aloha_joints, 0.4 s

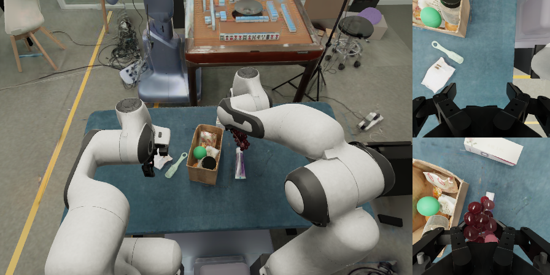R joints 21 3 -3 -123 0 126 -36, 524 -87 244, 1 0 -100, 15 -99 0, 35. L joints 0 -41 0 -154 -1 112 45, 327 249 303, -1 -2 -100, -100 -1 1, 85. Camera -125 45 1134, 57 1 -82, 0 -100 -1
[0.000, -0.710, 0.008, -2.685, -0.013, 1.962, 0.784, 1.00, 0.360, 0.045, -0.052, -2.139, -0.003, 2.195, -0.625, 0.42]

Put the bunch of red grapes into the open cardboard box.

[0.000, -0.710, 0.008, -2.685, -0.013, 1.962, 0.784, 1.00, 0.445, 0.236, 0.004, -1.903, -0.002, 2.144, -0.197, 0.00]
